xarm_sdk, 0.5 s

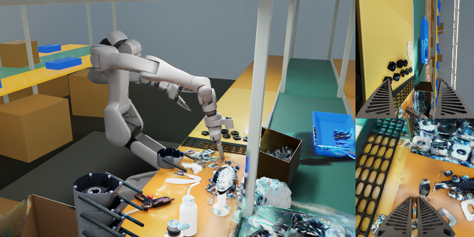R 631 -88 19, 25 6 -97, 26 -97 0, 11. L 362 263 192, 93 1 -38, 38 -1 93, 119. Camera 955 -1670 813, -32 88 -34, 94 34 0
right.set_servo_cartesian([630.7, -88.3, 18.5, 179.9, -14.9, 15.1])
right.set_gripper_position(76)
left.set_servo_cartesian([362.3, 263.3, 192.2, 112.2, -0.7, 90.2])
left.set_gripper_position(840)

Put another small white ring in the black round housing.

right.set_servo_cartesian([630.6, -90.3, 12.3, 179.6, -14.8, 15.0])
right.set_gripper_position(83)
